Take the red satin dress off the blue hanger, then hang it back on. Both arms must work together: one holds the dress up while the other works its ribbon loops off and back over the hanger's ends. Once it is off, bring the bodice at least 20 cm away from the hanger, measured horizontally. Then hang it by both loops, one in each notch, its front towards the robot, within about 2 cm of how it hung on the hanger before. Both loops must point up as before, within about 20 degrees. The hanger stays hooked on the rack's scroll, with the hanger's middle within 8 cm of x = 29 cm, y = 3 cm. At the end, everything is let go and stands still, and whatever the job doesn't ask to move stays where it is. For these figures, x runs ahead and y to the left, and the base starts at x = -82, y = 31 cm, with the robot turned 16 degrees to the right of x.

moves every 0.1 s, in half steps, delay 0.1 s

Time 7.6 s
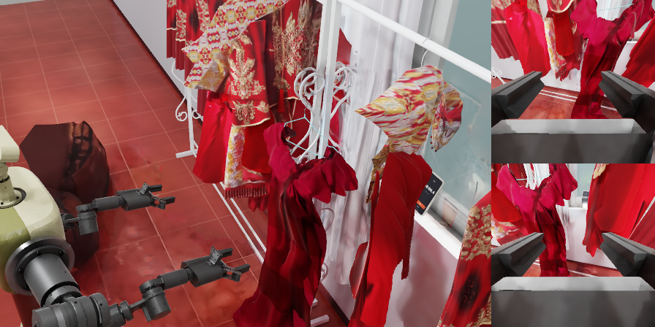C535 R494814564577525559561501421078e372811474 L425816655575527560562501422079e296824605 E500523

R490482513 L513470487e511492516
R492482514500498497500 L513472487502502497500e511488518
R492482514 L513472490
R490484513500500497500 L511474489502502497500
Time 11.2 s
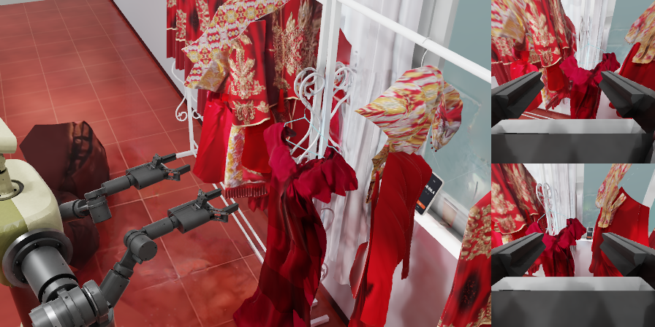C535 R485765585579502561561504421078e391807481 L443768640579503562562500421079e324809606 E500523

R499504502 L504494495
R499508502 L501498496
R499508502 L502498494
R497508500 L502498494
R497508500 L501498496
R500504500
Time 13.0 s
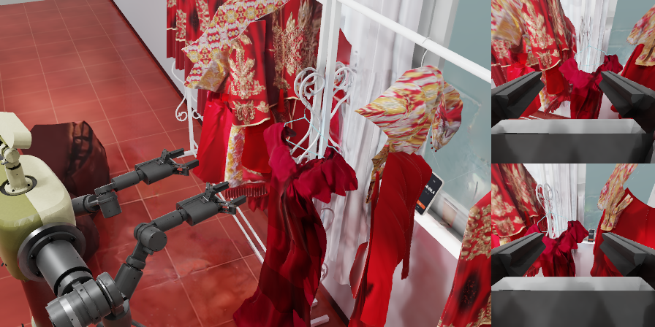C535 R493765592579502561561502421078e402807487 L451767646579503562562500421079e332808613 E500523

B520500502
B520500502
B520500502
B519500501
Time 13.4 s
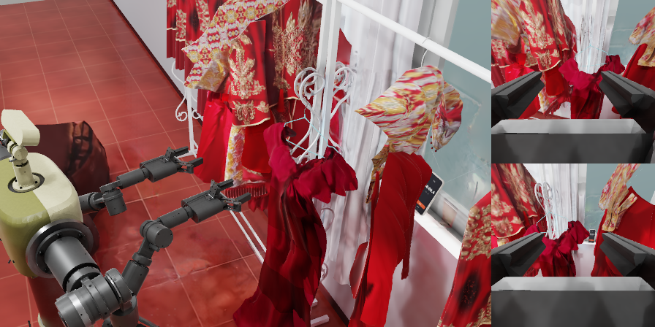C535 R497765595579502561561502421078e406807491 L455767649578503562562500422079e336808616 E500523

B519500501
B519500501
B519500502
B519500502
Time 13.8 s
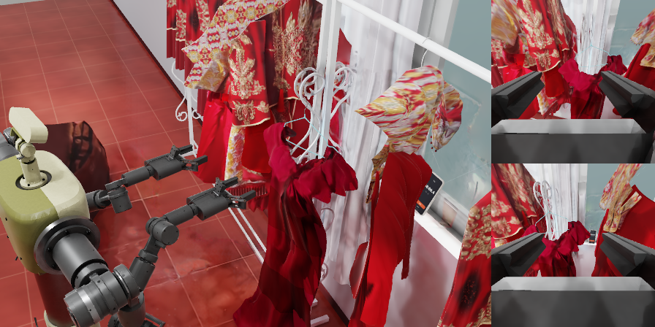C535 R500765599579502562562502421078e410807494 L458767652578503562562500422079e339808619 E500523

B519500502
B519501501
B519501501
B519501502
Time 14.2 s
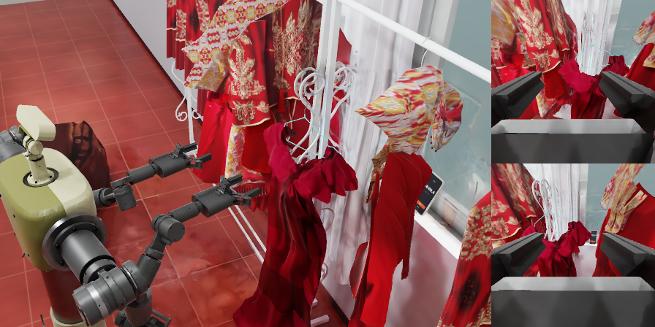C535 R504765602579502562562502421078e414807497 L462767656578503562562500422079e343808622 E500523

B519501502
B520501501
B520501501
B520501502
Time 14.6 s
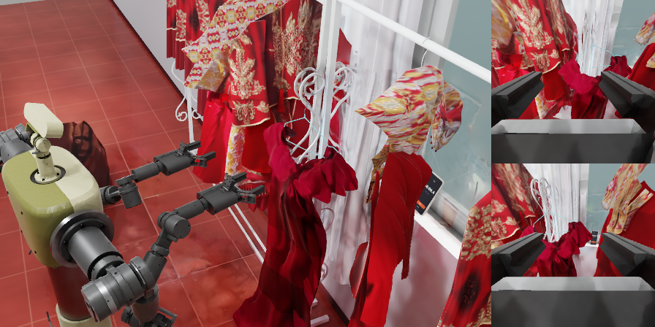C535 R508765605578502562562502422078e418807500 L465767659578503563563500422079e347808625 E500523

B519501502
B519501502
B519501501
B519500501
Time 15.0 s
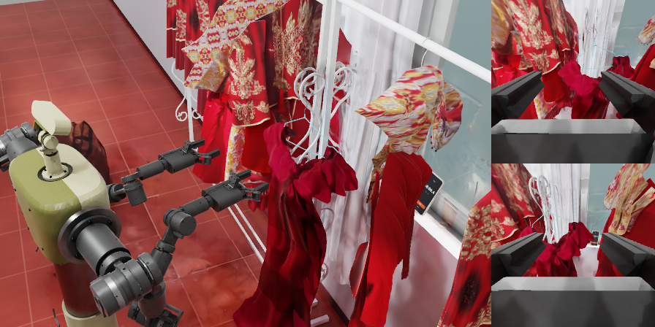C535 R511765609578502562562502422078e422807503 L469767662578503563563500422079e350808628 E500523

B519500501
B519501502
B519501502
B519501502
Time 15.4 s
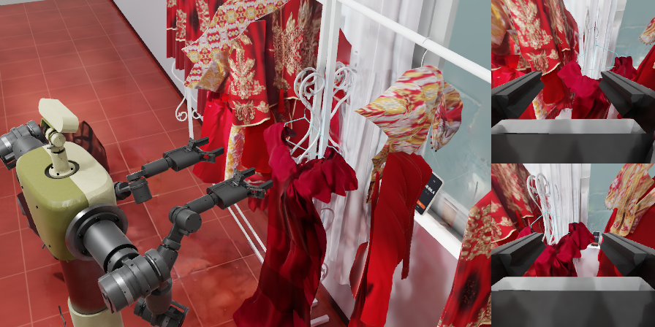C535 R515765612578502562562502422078e426807506 L472767666578503563563500422079e354808631 E500523

B520501501
B520501501
B520501502
B519501502
